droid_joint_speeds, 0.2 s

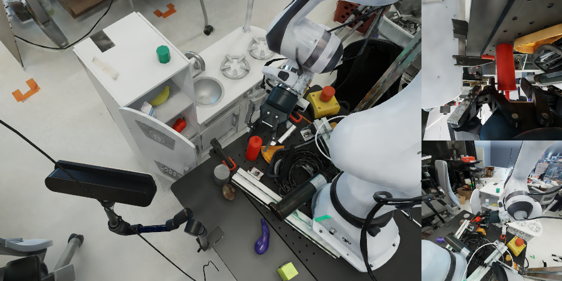R joints -52 26 28 -149 34 119 -163, 259 67 436, -32 82 -47, -93 -36 1, 55. Camera 20 368 1212, 37 -24 -90, -57 -82 -2

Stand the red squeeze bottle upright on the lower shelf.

[-0.03, 0.02, 0.03, 0.00, -0.02, 0.01, 0.01, 0.37]
